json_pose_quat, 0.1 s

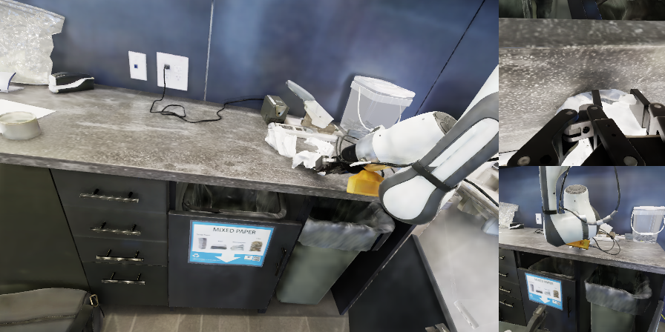R 654 -55 36, 64 17 -75, -6 98 17, 35. Camera 121 341 391, 81 -25 -53, -18 -97 18
{"arm": {"position": [0.654, -0.055, 0.036], "rotation": [0.341, 0.000, 0.935, 0.092], "gripper": 0.035}}

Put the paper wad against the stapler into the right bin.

{"arm": {"position": [0.652, -0.054, 0.038], "rotation": [0.343, -0.001, 0.935, 0.091], "gripper": 0.000}}
